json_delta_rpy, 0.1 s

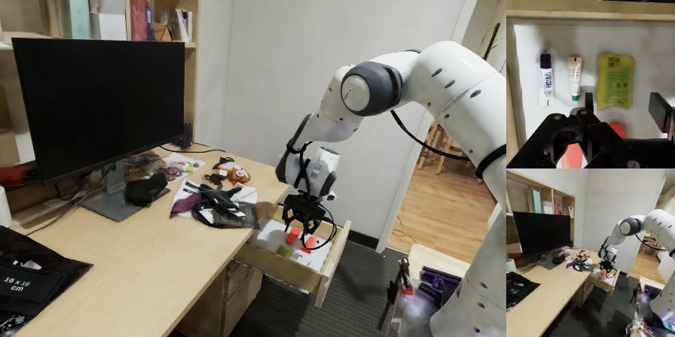R 497 -312 -83, 14 8 -99, 98 10 15, 58. Camera 183 597 597, 45 -79 -42, -83 -54 12

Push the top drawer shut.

{"arm": {"position": {"x": -14.4, "y": -0.3, "z": 3.5}, "rotation": {"roll": 0.7, "pitch": 0.5, "yaw": 0.1}, "grip": 0.61}}
